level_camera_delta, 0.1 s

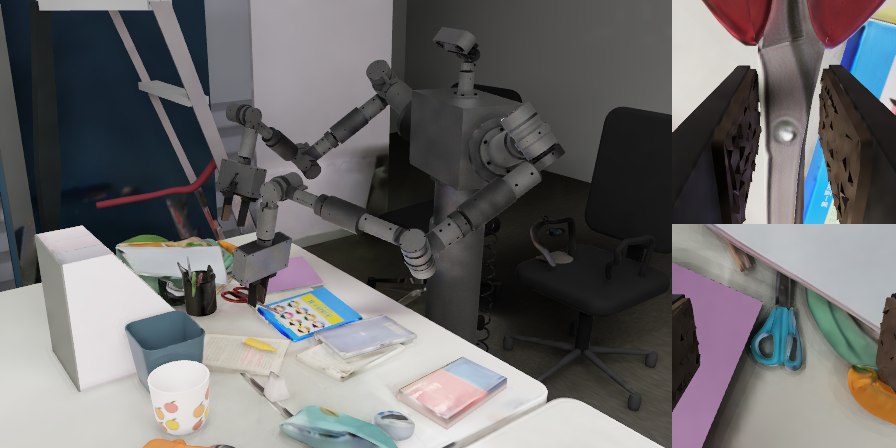R -294 681 1907, -21 95 -21, -73 -1 69, 60. L -197 776 1585, -16 98 13, 65 0 76, 19. Camera 846, 0 34 94, 100 0 0

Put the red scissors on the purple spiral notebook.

R502501498500500500499 L523501476500491502481
